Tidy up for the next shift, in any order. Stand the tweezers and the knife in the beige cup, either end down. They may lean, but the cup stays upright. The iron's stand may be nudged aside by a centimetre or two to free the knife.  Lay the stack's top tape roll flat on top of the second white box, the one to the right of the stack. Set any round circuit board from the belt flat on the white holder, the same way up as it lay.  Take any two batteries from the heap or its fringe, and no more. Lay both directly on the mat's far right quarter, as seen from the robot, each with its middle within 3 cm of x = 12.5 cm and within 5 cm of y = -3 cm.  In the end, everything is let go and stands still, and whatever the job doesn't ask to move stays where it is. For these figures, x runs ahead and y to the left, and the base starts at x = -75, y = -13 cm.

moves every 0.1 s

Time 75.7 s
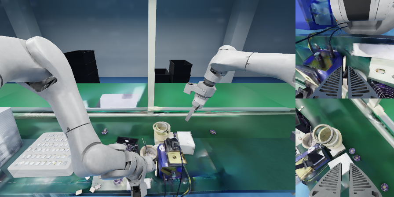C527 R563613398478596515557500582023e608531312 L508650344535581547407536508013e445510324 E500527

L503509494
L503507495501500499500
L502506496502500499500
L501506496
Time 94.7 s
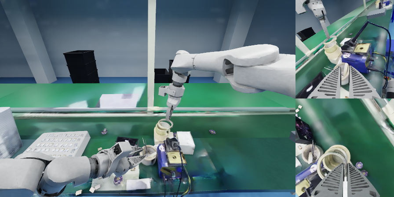C527 R536620406488599507553500585008e572529326 L496625346561551561551533421024e382526273 E500527

R538498504
R538499504
R538499504
R526499502
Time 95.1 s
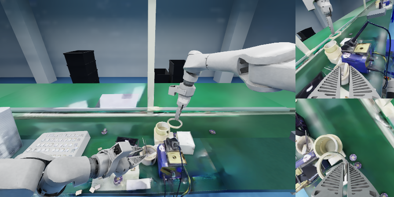C527 R550620407488599507553500585008e581528324 L496625346561551561551533421024e382526273 E500527

R526501501
R532504500
R536504501
R528514494
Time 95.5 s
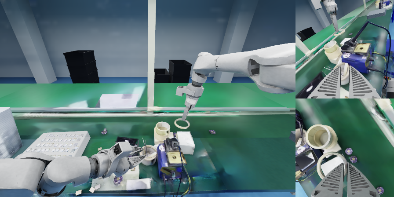C527 R562621407488599508553500585008e588528322 L496625346561551561551533421024e382526273 E500527

R521524488
R515527486
R509527487
R504525489
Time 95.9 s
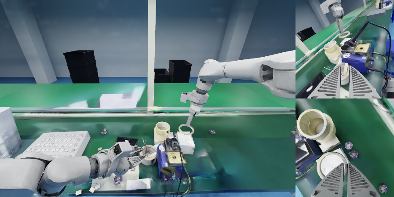C527 R568631403488599508553500585008e595531319 L496625346561551561551533421024e382526273 E500527

R502522489
R501515492
R500512496
R499512498
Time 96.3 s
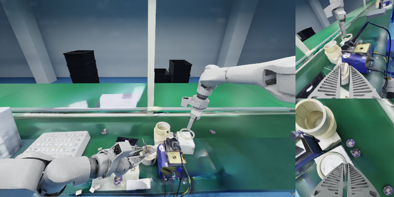C527 R569636401488599507553500585008e597533318 L496625346561551561551533421024e382526273 E500527

R498512499
R498508499
R498506500
R498506500
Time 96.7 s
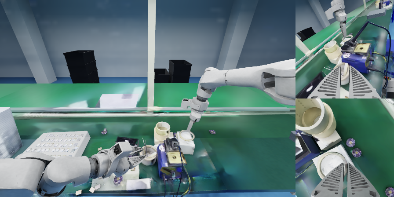C527 R569639400488599507553500585008e597535318 L496625346561551561551533421024e382526273 E500527

R498507500
R497506500
R497506500
R497506500
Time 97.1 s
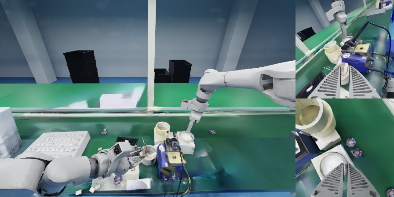C527 R569641400488599507553500585008e597536318 L496625346561551561551533421024e382526273 E500527

R498505500
R498502500
R498501500
R498501500
R498501500
R497501500
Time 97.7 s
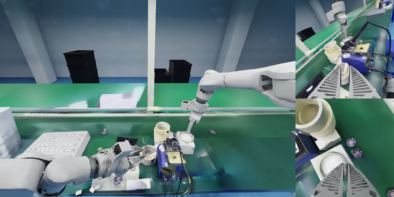C527 R569642400488599507553500585008e597537318 L496625346561551561551533421024e382526273 E500527

R498501500
hold
hold
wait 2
R500500501500500500515
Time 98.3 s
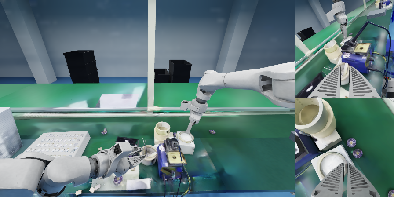C527 R568642400488599507553500585011e597537318 L496625346561551561551533421024e382526273 E500527

R500500500500500500515
R500500500500500500510
hold
hold
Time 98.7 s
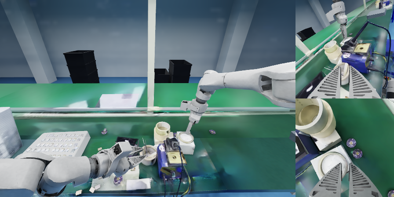C527 R568642401488599507553500585022e597537318 L496625346561551561551533421024e382526273 E500527

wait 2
R500490500
R500481500
R503472500
R507469500
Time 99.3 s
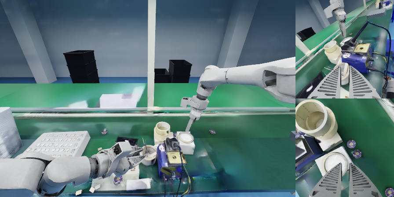C527 R568635400487599507553501585022e598533318 L496625346561551561551533421024e382526273 E500527

R512464501
R515459502
R511473502
R506489502
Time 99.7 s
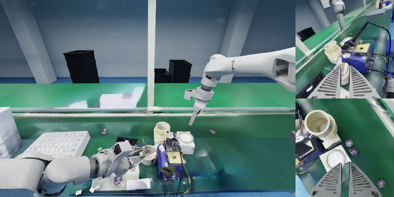C527 R571624401487599508553500585022e600527317 L496625346561551561551533421024e382526273 E500527

R503499499
R503500499
R503500499
R503500499
R502499500
hold
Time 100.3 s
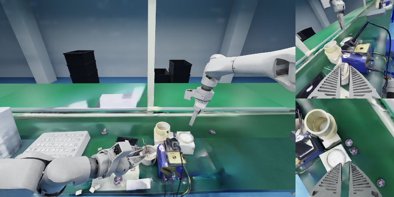C527 R571624401487599507553500585022e600526317 L496625346561551561551533421024e382526273 E500527

hold
hold
hold
hold
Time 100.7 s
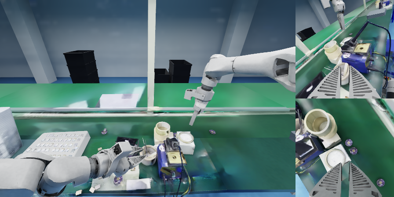C527 R572624401488599507553500585022e600526317 L496625346561551561551533421024e382526273 E500527

hold
hold
hold
hold
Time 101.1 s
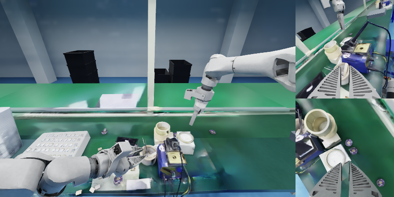C527 R572623401488599507553500585022e600526317 L496625346561551561551533421024e382526273 E500527

hold
hold
hold
hold
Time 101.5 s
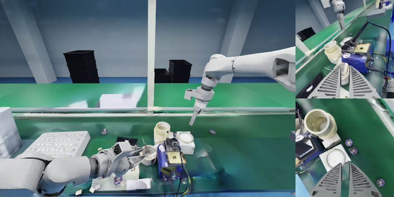C527 R572623401488599507553500585022e600526317 L496625346561551561551533421024e382526273 E500527

done
